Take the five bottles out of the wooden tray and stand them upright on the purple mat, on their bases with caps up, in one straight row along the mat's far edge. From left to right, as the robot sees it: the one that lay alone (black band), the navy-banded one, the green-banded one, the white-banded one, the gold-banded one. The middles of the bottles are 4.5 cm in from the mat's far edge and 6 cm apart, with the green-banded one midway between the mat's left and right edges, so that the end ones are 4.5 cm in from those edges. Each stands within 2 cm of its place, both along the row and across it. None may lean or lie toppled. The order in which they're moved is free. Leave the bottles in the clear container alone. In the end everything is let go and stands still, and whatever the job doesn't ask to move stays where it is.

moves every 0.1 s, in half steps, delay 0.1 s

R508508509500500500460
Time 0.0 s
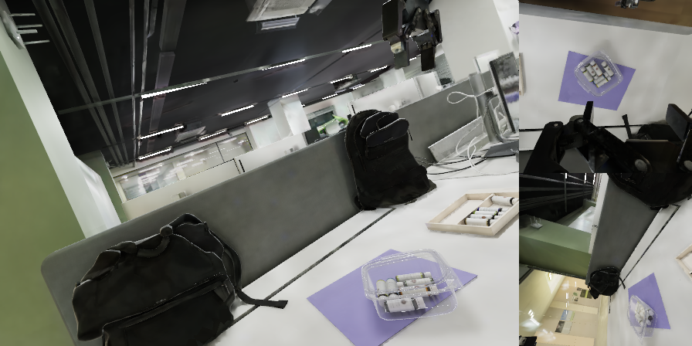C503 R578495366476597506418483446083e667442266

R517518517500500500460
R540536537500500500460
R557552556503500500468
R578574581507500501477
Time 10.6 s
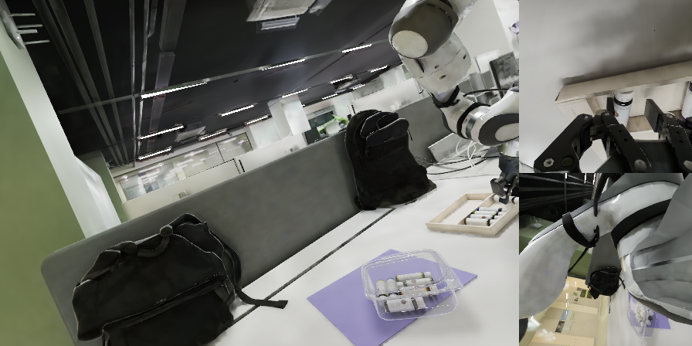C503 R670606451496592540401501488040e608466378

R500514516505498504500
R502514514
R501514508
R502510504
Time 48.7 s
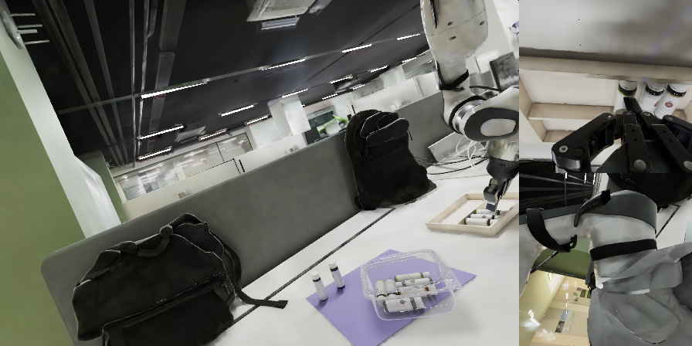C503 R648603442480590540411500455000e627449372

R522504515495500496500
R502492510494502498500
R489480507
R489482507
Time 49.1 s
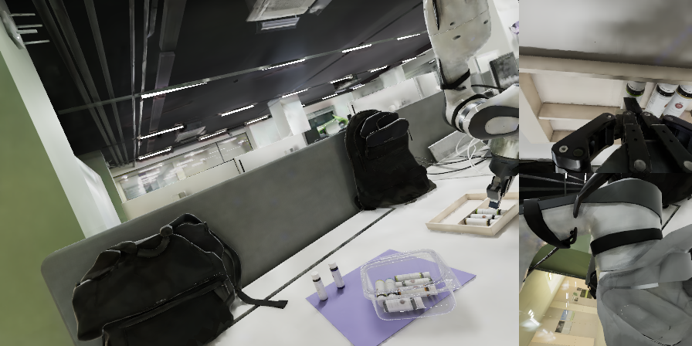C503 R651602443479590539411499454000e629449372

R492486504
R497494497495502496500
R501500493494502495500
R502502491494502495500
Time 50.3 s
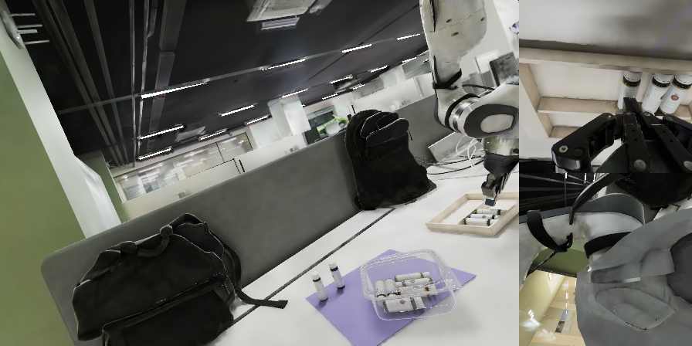C503 R650600443482591537411500455000e627448371

hold
hold
R500500500502500501540
R500500500502500501540
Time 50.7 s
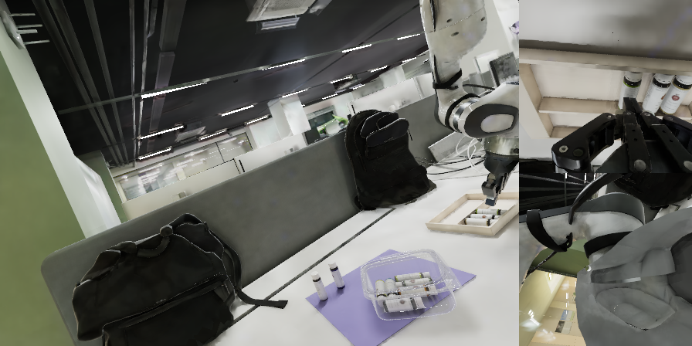C503 R650600443482591537411500455001e627448371

R501500498502500501537
R501500498502500501528
R501510498502500501520
R500520500502500501512
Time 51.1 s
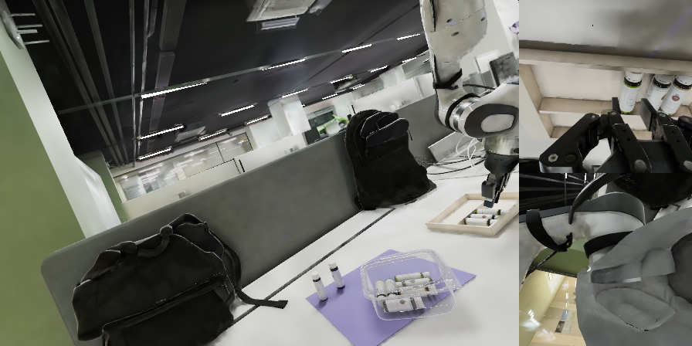C503 R650600443482591537410500455036e627448371

R500534503
R499546504
R500552510
R497552516
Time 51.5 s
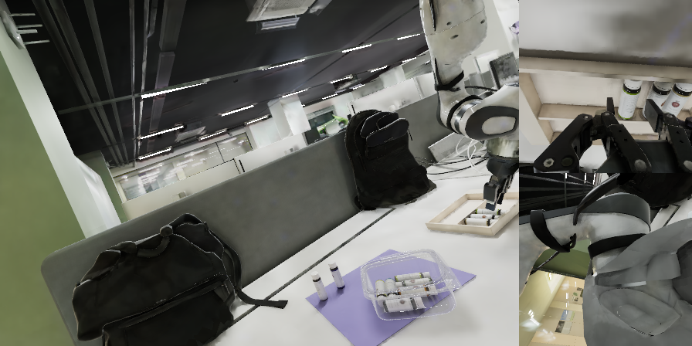C503 R651603442482591537410500456040e627449372

R497538516
R496526512
R496516512
R494510513
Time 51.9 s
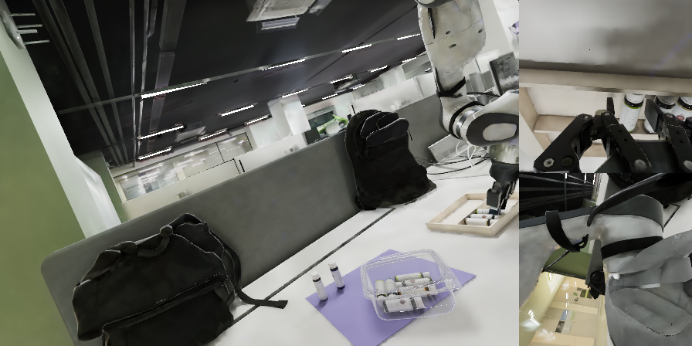C503 R651607441483592536410500456040e626452374

R494510513
R494510513
R494510513
R494510513
R496510512
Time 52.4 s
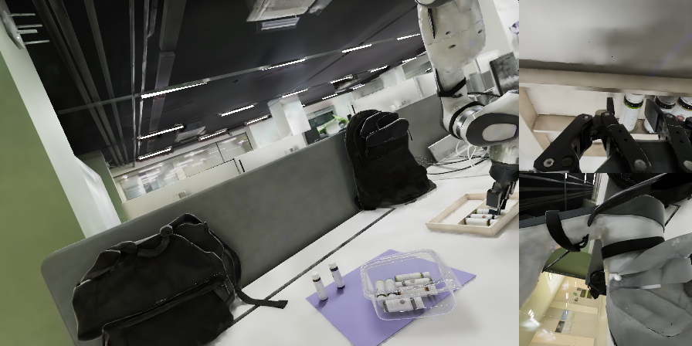C503 R650607442482591537410500456040e626452374

R499508507
R502506504
R503504503
hold
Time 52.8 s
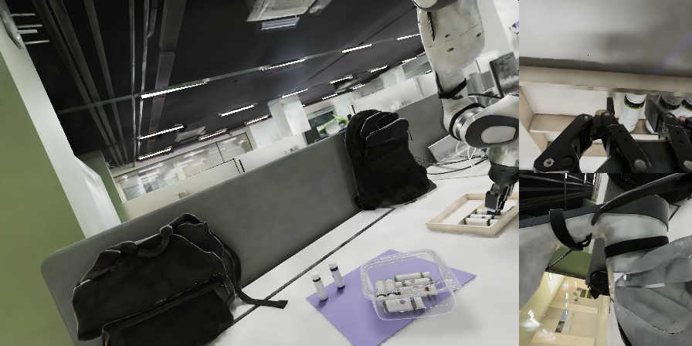C503 R650608443482591538411500455040e626453375

hold
hold
hold
R498496499
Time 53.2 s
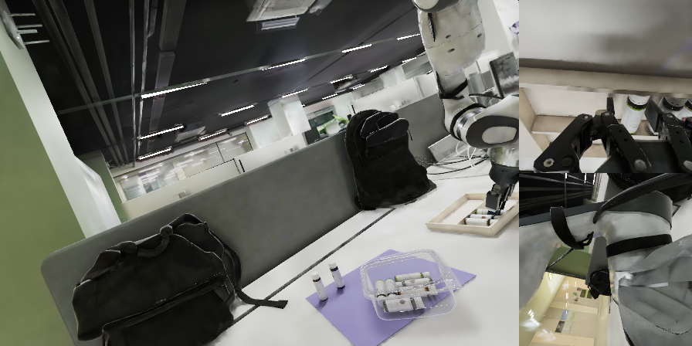C503 R650608443481591538411500455040e626454375

R497496497
R497496497
R497496497
R498496499
R498496499
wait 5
R500496497500500500460
R500498497500500500460
R499498494500500500463
R500498490497500500472
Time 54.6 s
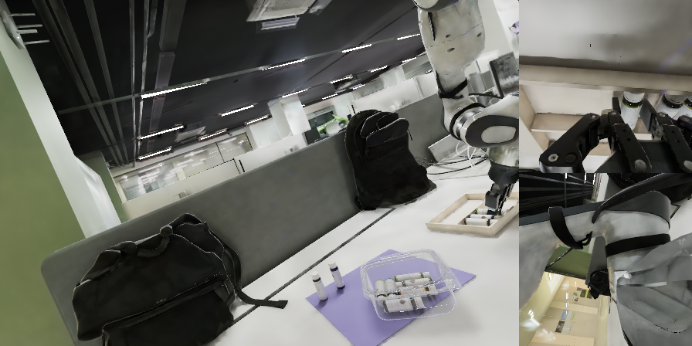C503 R650608444481590538410500455023e626453375

R499482489498500499476
R499466489498500499477
R490432490500500500477
R483402492
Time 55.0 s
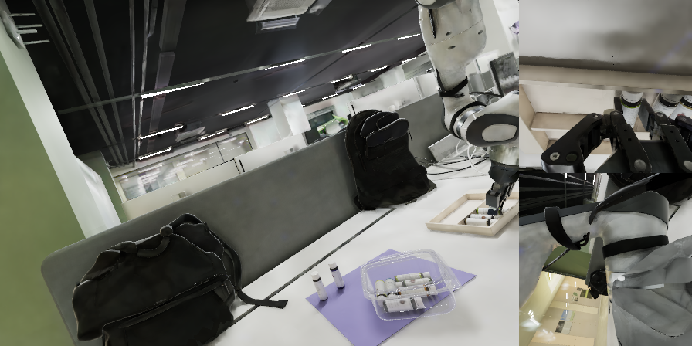C503 R650606443481590538411500455023e627451373

R452384490493506499490
R419378486489510501490
R399402482479514504490
R403430481475518503490
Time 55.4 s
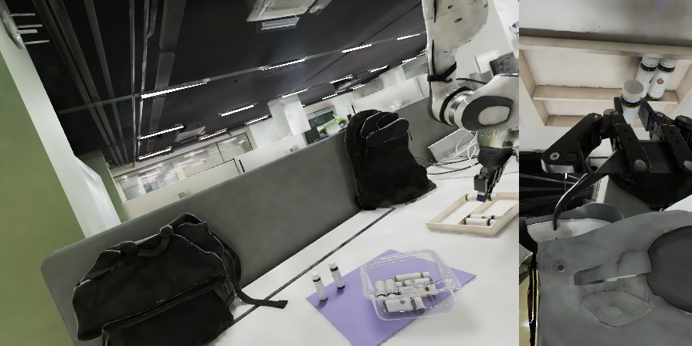C503 R642590443479591535410496457023e627441364

R409454478469522503490
R429472479470522502490
R431480483463528504490
R447486486469526503490
